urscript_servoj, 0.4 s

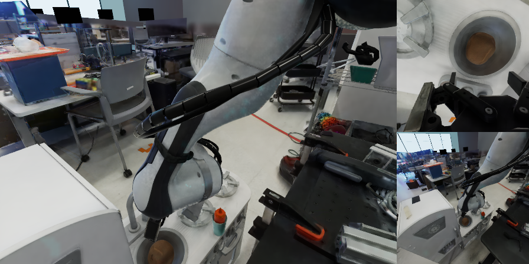R joints 18 82 2 -80 32 172 -39, 618 204 80, 15 17 -97, -44 89 9, 87. Camera 270 427 631, 57 -65 -49, -75 -66 0
servoj([0.3146, 1.4225, 0.0356, -1.4038, 0.5666, 3.0075, -0.6819])
rq_move(0)

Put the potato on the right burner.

servoj([0.3431, 1.5305, 0.0305, -1.3182, 0.5688, 3.0108, -0.6315])
rq_move(1)
